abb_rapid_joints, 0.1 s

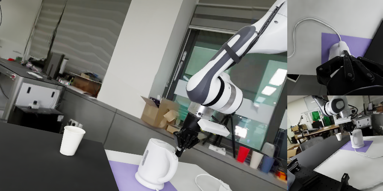R joints -13 27 3 -124 4 160 -17, 595 -109 187, 16 0 -99, -4 100 -1, 0. Camera 53 409 367, 88 -47 -1, -43 -84 33
MoveAbsJ [-13.1,27.0,2.6,-123.9,4.1,160.1,-17.5], vmax, fine, tool0;
g_MoveTo 0.0;

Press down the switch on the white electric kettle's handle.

MoveAbsJ [-13.1,27.3,2.6,-123.8,4.1,160.6,-17.6], vmax, fine, tool0;
